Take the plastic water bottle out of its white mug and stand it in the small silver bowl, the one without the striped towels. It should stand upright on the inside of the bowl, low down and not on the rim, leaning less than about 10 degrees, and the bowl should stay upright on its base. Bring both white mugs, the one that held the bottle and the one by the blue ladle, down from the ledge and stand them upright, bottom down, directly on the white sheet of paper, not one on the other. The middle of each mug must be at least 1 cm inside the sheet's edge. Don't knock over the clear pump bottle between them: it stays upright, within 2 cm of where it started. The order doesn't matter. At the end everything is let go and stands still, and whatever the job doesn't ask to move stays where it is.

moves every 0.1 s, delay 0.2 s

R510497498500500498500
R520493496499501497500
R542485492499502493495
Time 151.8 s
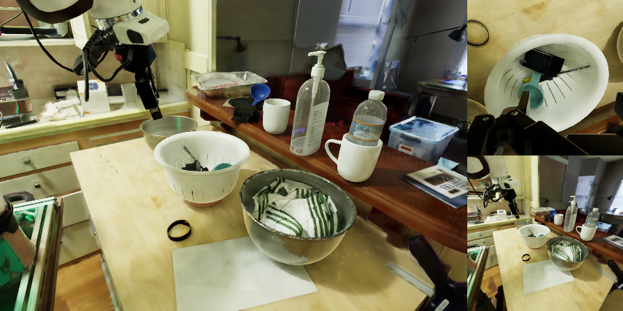C528 R461552402517594529471476593087e343471334

R562478487498502490495
R579474483497503488492
R589472481496503487500
R594472481495503487494
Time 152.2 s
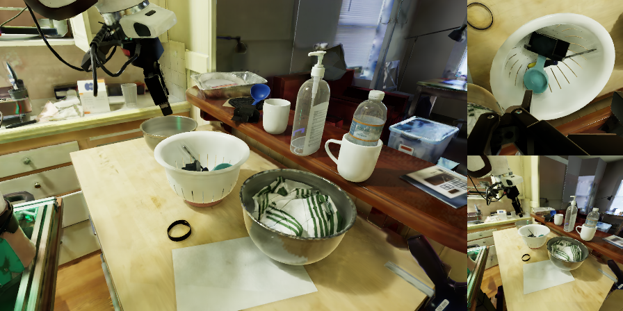C528 R470548401523593529472478593082e346470335

R596471481495503487500
R597471482495503487493
R597471482495503487500
R597470482495503486494
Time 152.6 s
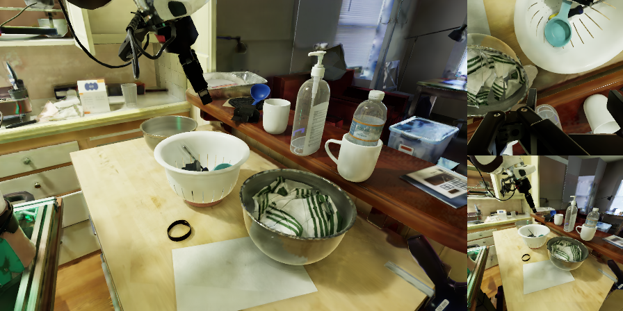C528 R493540395536590525474484595075e358465342

R597470481495503486500
R597469481495503486493
R597469481495504486500
R598469482495504486494
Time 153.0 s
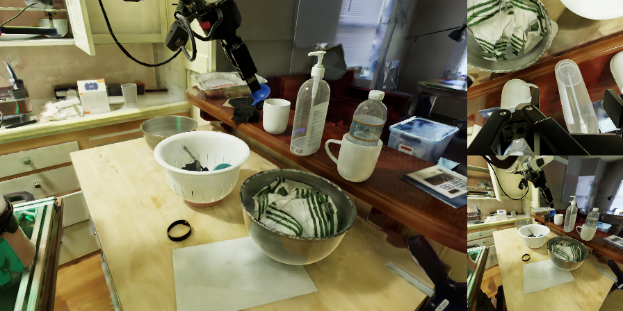C528 R522530390550584520478490597068e375462349

R599470483495504486500
R597477486495504488494
R595484489496503489500
R580492494496502492500
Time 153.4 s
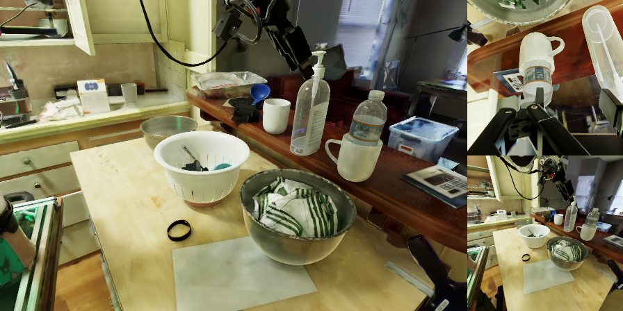C528 R543523385560578516482495598061e390463353

R565498498497501494500
R544499500498500496500
R528496500498499496500
R516492499499499497500
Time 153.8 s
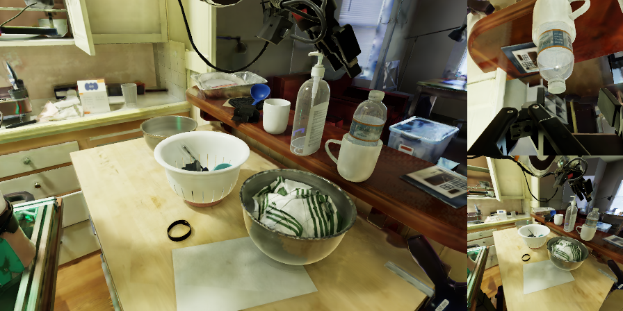C528 R563522384565575512484498599059e405467358

R510491498499499497500
R507491497
R506493497
R505495497
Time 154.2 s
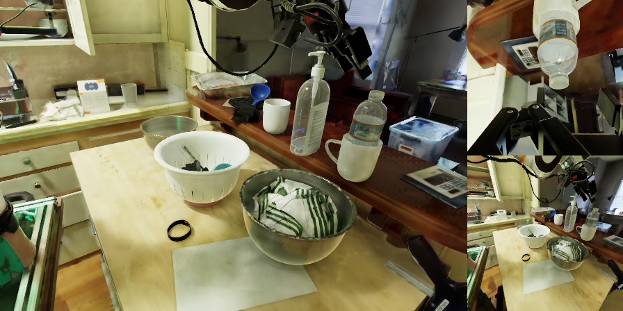C528 R567522384566574511484499599059e409468359

R504498498
R503500500
hold
hold
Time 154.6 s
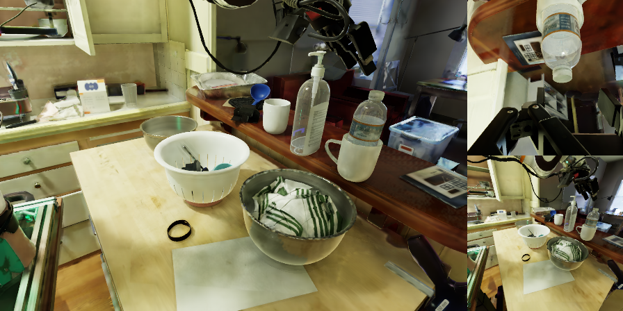C528 R569521383567573511484500599059e410469359

hold
hold
hold
hold
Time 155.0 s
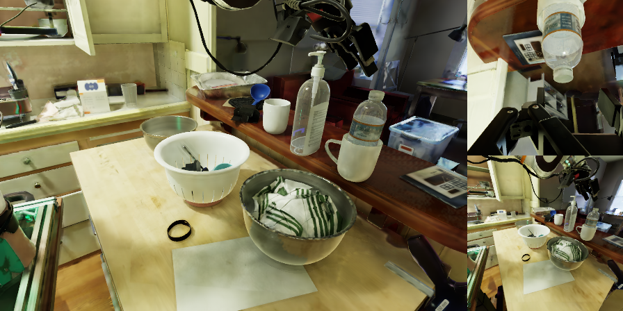C528 R569521384567573511484500599059e411469359

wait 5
R504505500
R509510501
R518519502
R526526503
R531530503
R533531504
R529524503
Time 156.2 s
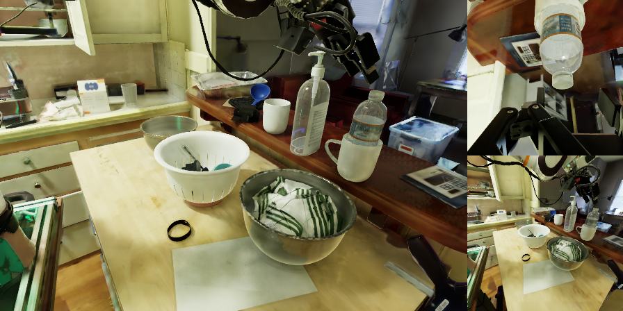C528 R572526384567573511483500599059e414471360

R524517503
R517508502
R510501501
R506498501
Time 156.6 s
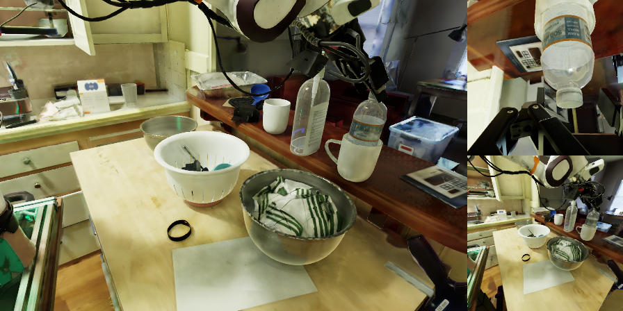C528 R579534385567574511484500599059e421475362

R504498500
R503499500500500500460
R502500500500500500460
R502501500500500500460
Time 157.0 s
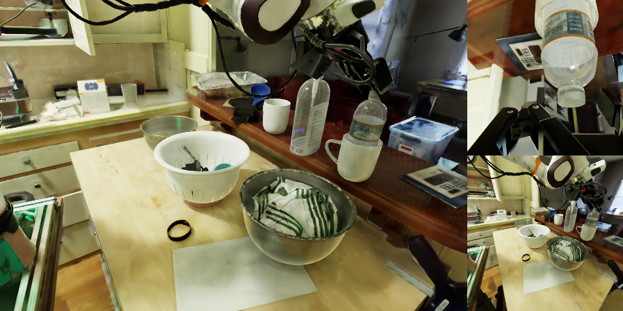C528 R581534385567573511484500599058e423476362

R501501501500500500460
R501501501500500500465
R500500500500500500472
R500500500500500500473
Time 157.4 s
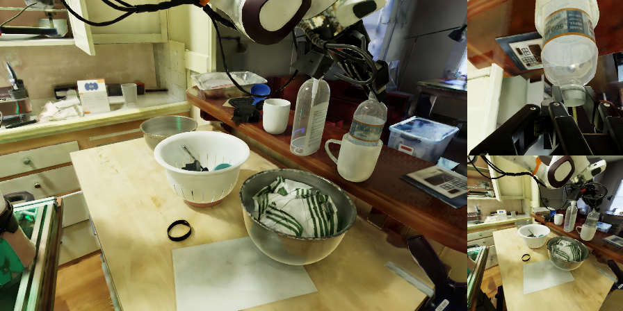C528 R581534385567573511484500599028e423476362

R500500500500500500473
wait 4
R498492500
R496483499
R495468499
R493453499
R492438498
R491429497
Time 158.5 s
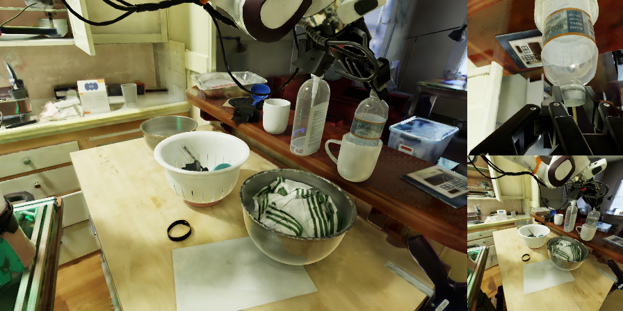C528 R582531386568573511484500599028e423476362

R488426496
R486429494
R474448492
R464467490
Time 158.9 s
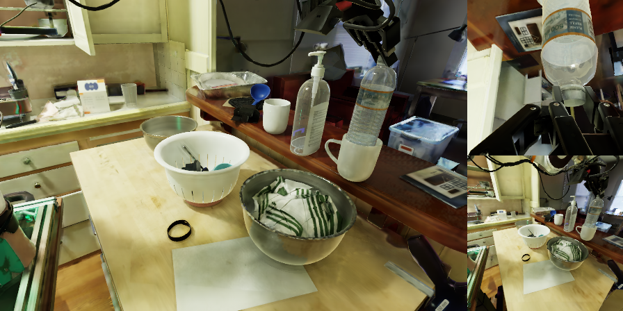C528 R580514386568573513483499598028e420474361

R442487492498499501490
R422502496499496502490
R405509509499490502490
R395511520499485500490
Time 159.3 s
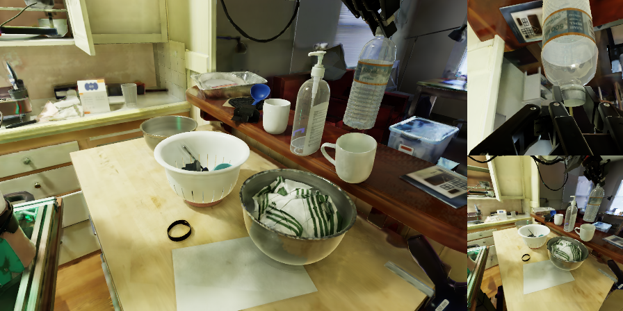C528 R574504385568573513481499598028e413470359

R392512534500479499490
R394513542501475499490
R400513549501472499490
R408512551501471498490
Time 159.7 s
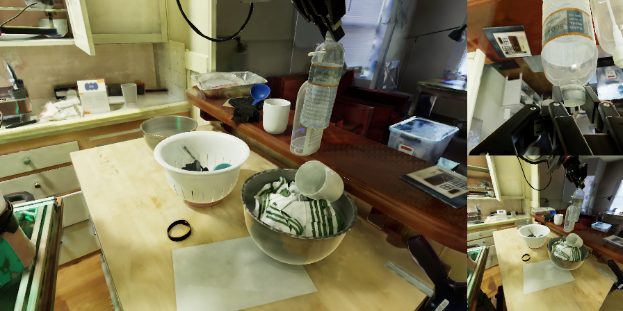C528 R551507393563574523466500594028e395464355

R416511553501470498490
R420511553501470498490
R423511553501469499490
R424511553501469500490
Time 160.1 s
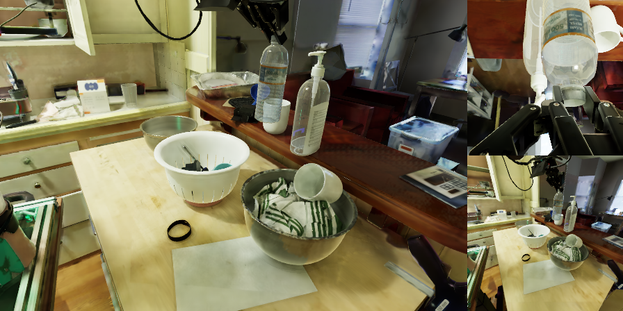C528 R527511411554574541439501579028e380462351

R424510553502469501490
R425509553502469501490
R426508553502468501490
R427508553502468501490
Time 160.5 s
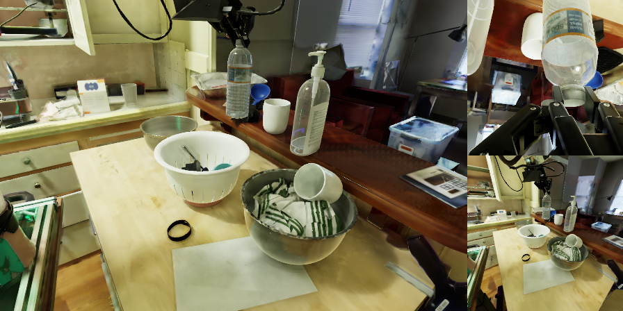C528 R508515430538574555417501556028e375462347

R427508553502468501490
R428508553502469501490
R429508554502469501490
R431508554501469501490
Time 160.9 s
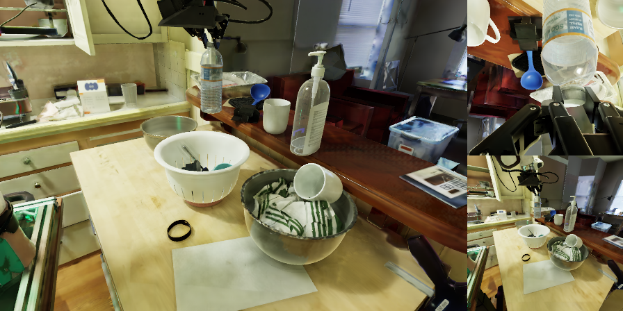C528 R488519449518574565403501526028e375462345

R434509555501469501490
R437508557501469501490
R441514557501470501490
R444520556501471501490
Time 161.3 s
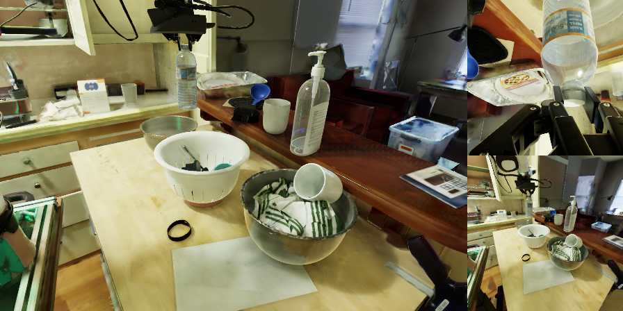C528 R466523466497574567400501494028e378462347

R455536547501476501490
R466550537500481501490
R480560523500487502490
R490564513500493501490
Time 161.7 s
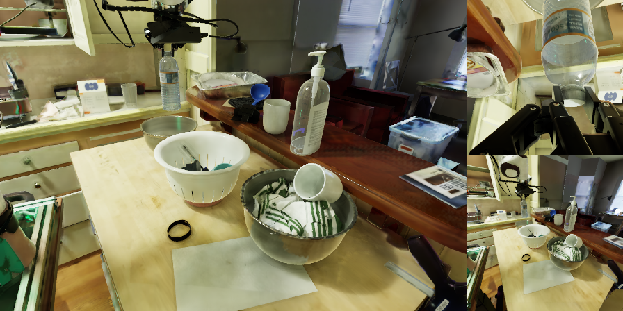C528 R450532482478573564406501466028e383462355

R497564505
R499564501
R497553498
R496542497
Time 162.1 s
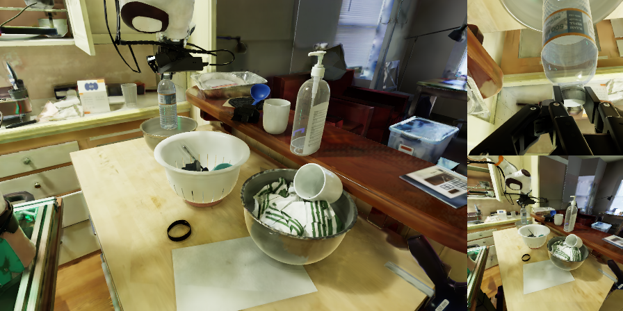C528 R446552487471573561409499458028e389464365

R496522498
R496507498
R496496498
R496492498
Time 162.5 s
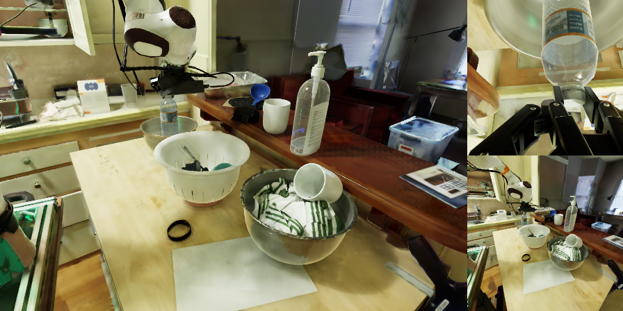C528 R447567487471574561410499457028e392465371

R496492498
R495492498
R495492497
R496494496
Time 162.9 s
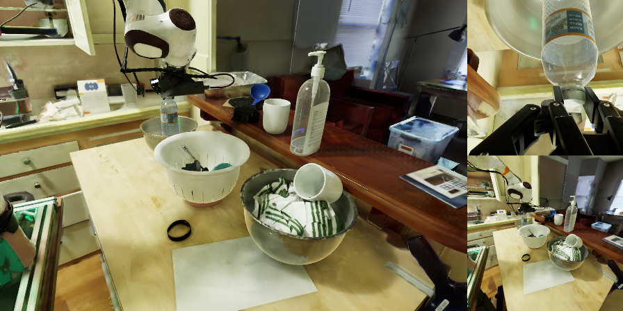C528 R447567487471574561409500458028e392465371

R497496495
R499499495
R500500497
hold
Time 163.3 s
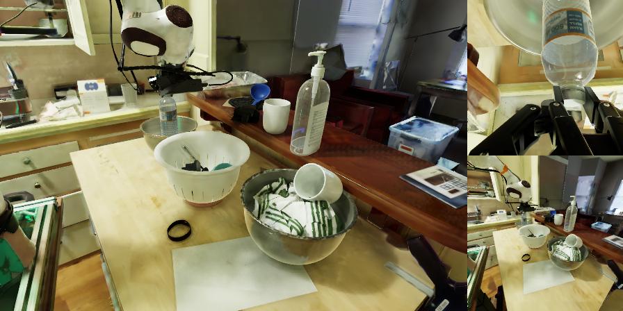C528 R446565487472573562409501458028e391465370

hold
R500501502
R500501502
hold
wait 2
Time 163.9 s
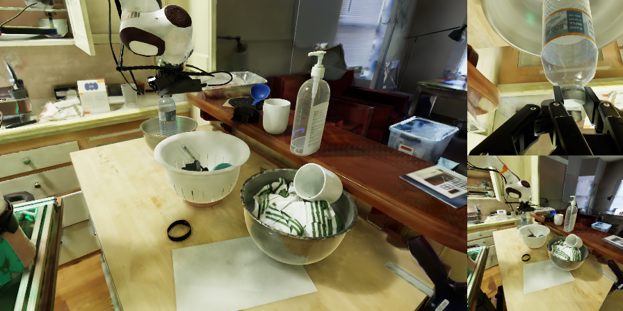C528 R445565486472573562409500458028e391465369

hold
hold
hold
hold
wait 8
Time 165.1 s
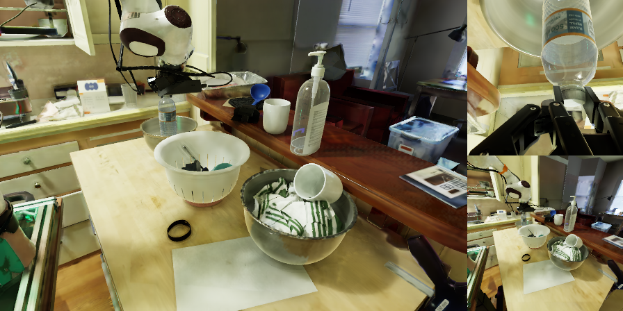C528 R445565486472573562409500459028e391465369

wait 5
R500508501
R500516502
R500524503
R500530504
R501528504
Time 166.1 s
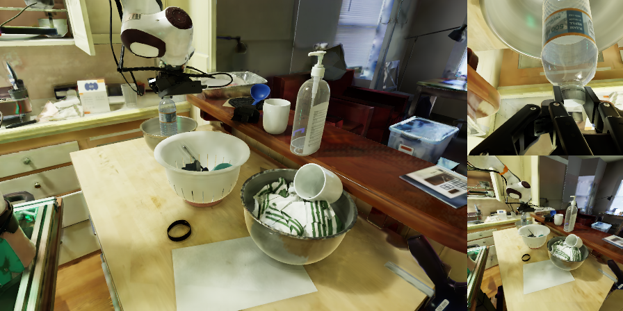C528 R446568487472574561409499459028e392465371

R501524504
R502514503
R502506503502499499490
R501506500
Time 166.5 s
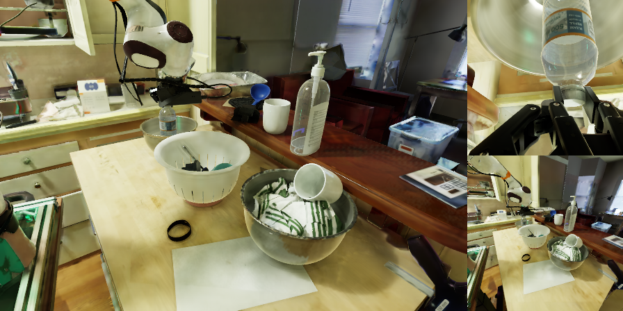C528 R445575488471574561409498459028e394467374

R501506500
R501506499502498499532
R501506499502498499532
R501506499501499499532
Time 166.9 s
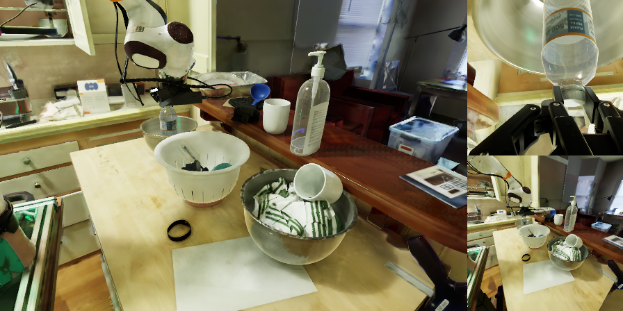C528 R446575488471574561409498459028e394467375

R501505498500499499522
R501503498500500499513
hold
hold
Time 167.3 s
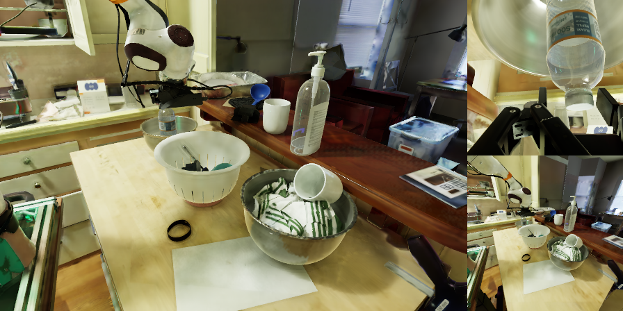C528 R446577488471573562409500458059e394467376

R499498499
R499499499
R499499499
R499499499
R499499499
R499499499
R500488495
R502478492
R504461486
R505448481
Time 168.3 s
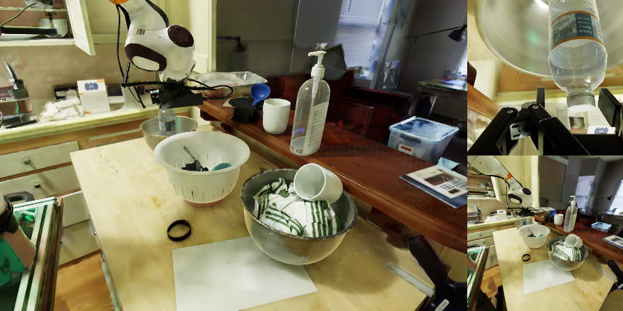C528 R447575488472573562409501459059e394467374

R509448470499503502500
R515453460498506503500
R526471444498512503500
R534487432497517503500
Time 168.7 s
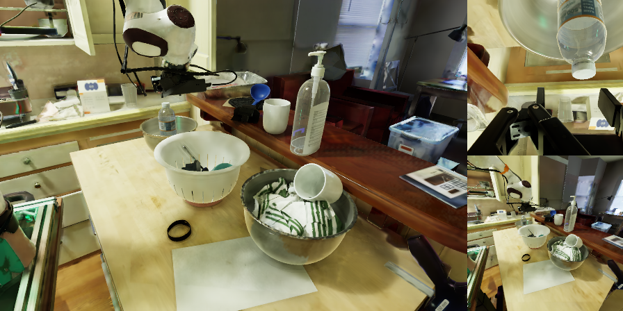C528 R451563485475573564408504460059e391465368

R539498423497521503500
R543503420496523502500
R544503420496524501500
R544502421497525501500
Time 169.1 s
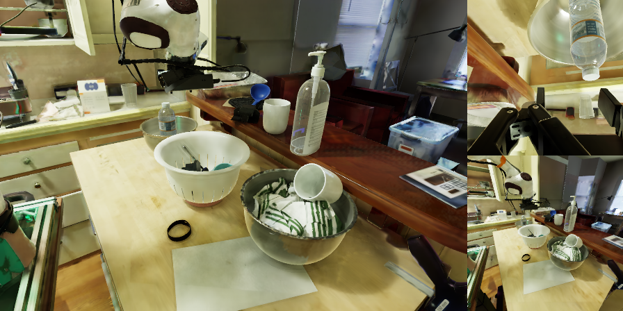C528 R464557468486572567403504476059e387463358

R544501423497525501495
R544501424497525501495
R545501424497525501494
R546501425497525501500
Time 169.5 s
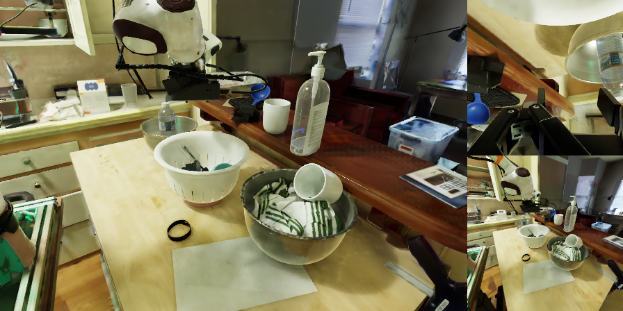C528 R481558445504574567400505501056e384462350

R546501426498525501500
R547502427498525501500
R548502428498525502500
R549503428497525502500
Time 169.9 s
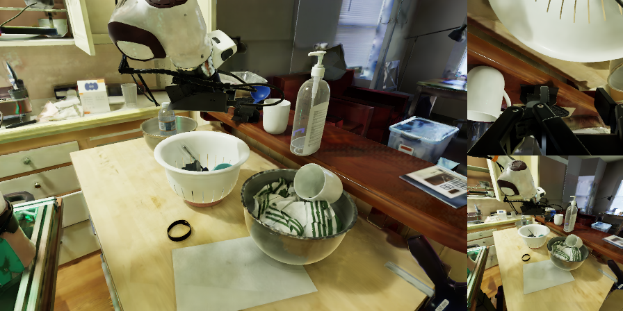C528 R497557422522574563404507526052e382462347

R551504428497525502500
R554504429497525502500
R558505430497526502495
R561505430497526503495
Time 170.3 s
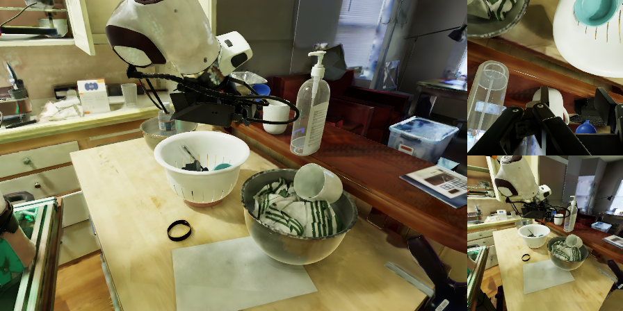C528 R511557400538575555413508549052e382462346

R563507430497526503500
R565508430497525503500
R564517437497523503500
R564524444497522502500
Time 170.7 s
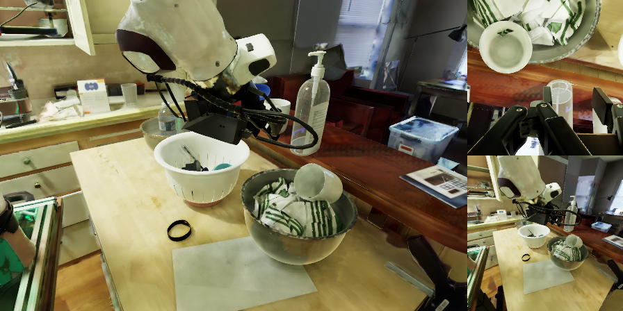C528 R526557378551575542429509570047e388463348

R554530464498516502500
R544533480498511502500
R531525493498506502500
R522515497498503501500
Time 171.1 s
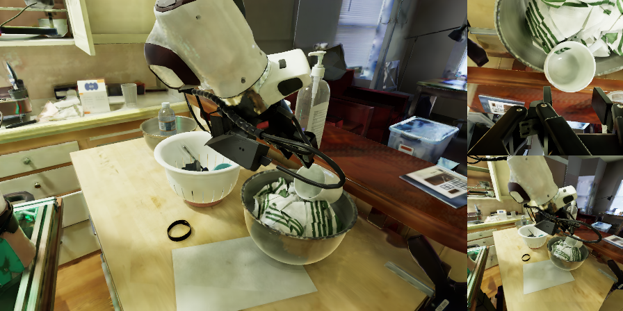C528 R540562362557576531444509582047e400465354

R515505499
R510499500
R508498500
R507498500
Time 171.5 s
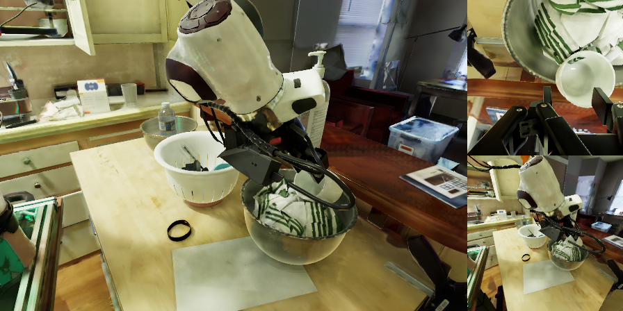C528 R545567361557578527447509584047e407467358

R506500500
R504502500
R502503500
R501502500
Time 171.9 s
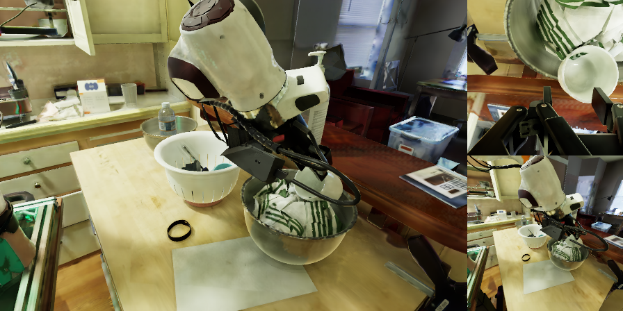C528 R547566361557577527447510584047e408468358

hold
hold
hold
hold
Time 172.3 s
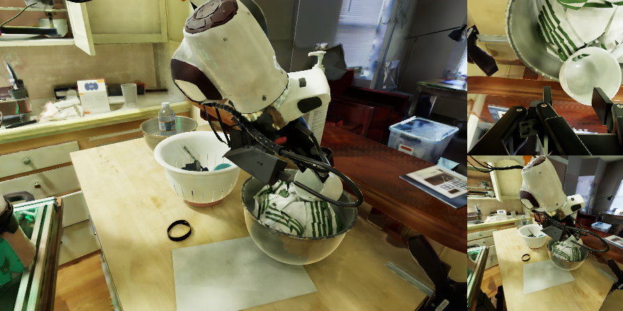C528 R547567360557578527447510584047e409468358

R498499501
R498499501
R498499501
R498500502
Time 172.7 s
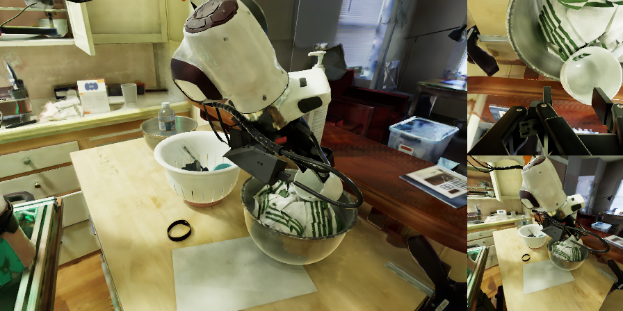C528 R547567360557578527447510584047e409468358

R498500502
R498500501
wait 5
R503506504
R507511507
R516522512
R524532515498499500500
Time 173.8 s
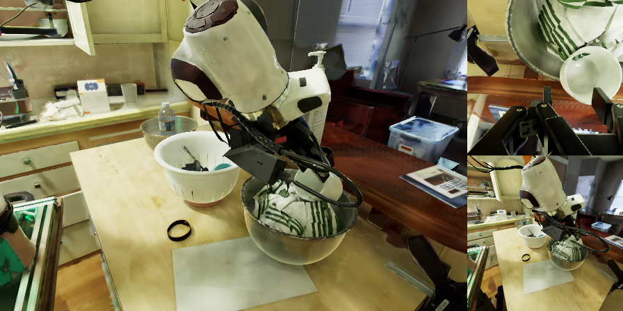C528 R547567361557577527447510585047e409468359

R532538515497499500500
R536541513496499499500
R534536507496499499500
R530529502497499498500
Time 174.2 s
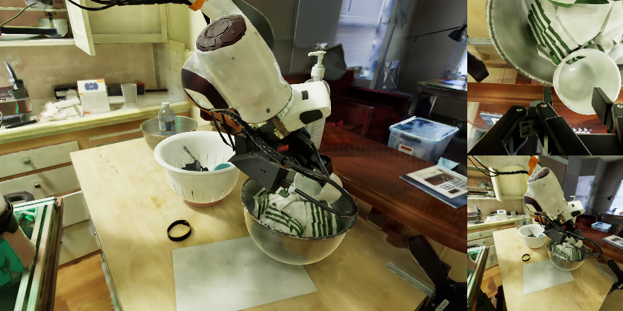C528 R550574366556578528448507585047e414471362

R524518497497499498500
R518509495498499497500
R513504495498499497500
R510502497498499497500
